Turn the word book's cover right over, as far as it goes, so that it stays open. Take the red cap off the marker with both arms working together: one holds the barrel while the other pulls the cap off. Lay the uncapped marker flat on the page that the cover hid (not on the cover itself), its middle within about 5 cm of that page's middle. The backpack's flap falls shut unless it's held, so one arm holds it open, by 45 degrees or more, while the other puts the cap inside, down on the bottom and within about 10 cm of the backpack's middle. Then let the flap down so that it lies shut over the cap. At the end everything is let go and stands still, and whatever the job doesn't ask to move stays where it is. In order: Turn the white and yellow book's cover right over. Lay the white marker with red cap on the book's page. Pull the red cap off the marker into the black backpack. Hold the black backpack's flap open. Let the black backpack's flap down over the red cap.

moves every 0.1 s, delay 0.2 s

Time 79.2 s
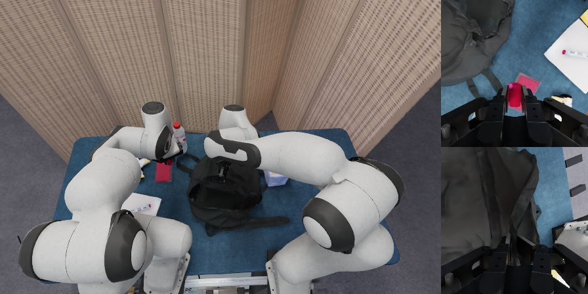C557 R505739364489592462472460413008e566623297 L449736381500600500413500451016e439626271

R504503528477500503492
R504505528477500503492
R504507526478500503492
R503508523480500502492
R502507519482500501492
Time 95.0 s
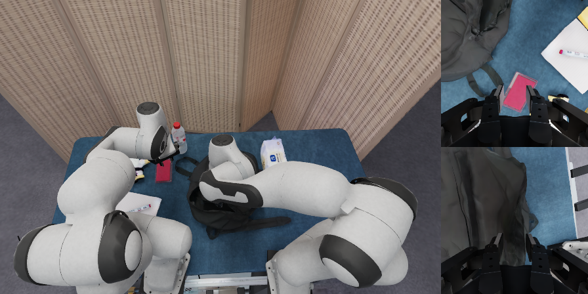C557 R503749340501599484479484404033e571622279 L446736380500600500413500450031e437627270

R501519487512501499517
R500516490508501500515
R498515493506501501506
R496509497504501502500 Le495501500
R493504501504501502500 Le495501500
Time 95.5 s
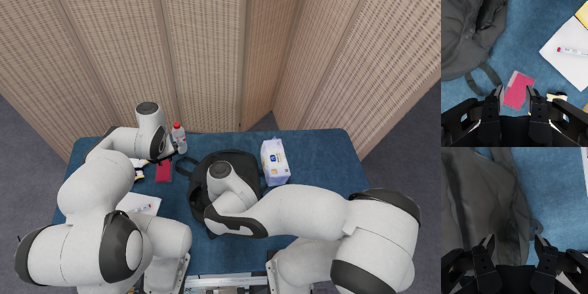C557 R504757334502600497477498403055e573623273 L445736380499600501413500451031e438627270

R492492502503500502500
R492481501 L503500499
R494467502 L503500499
R496454503 L503500499
R498451504 L502499499
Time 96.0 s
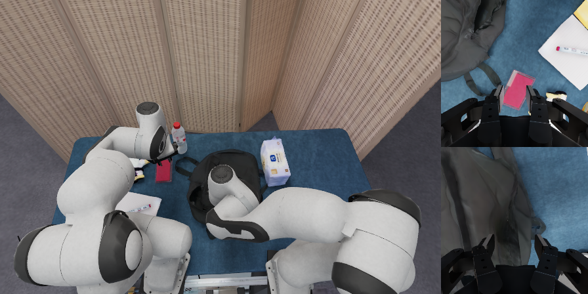C557 R503756335501600500476500403055e574624271 L445736380499600501412499452031e437627270

R504453514
R510458524
R514463531e506503490
R517468535e499501496
R516473534499497499500
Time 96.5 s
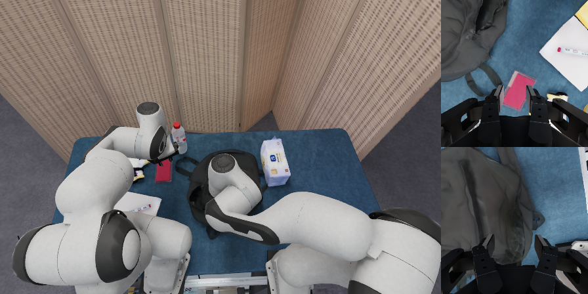C557 R504742339499600501474500403055e580626264 L445736380499600500413500451031e436627270

R514478530499497498500
R512481525499497498500
R509484521500497498500
R506489515500497498500
R505490513499497498500
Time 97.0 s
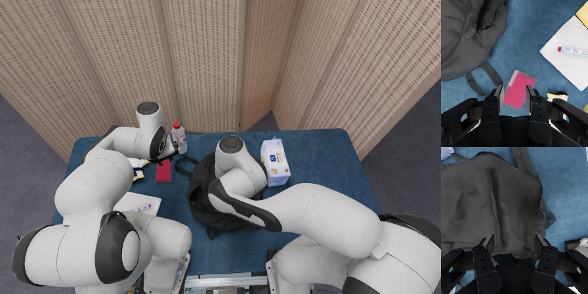C557 R508735349499600501473500404055e580626263 L445735381499600501413500451031e436627270

R505491512499497498500
R506491513499497498500
R506491514499497498500
R506491514499497498500
R506492515499496498500
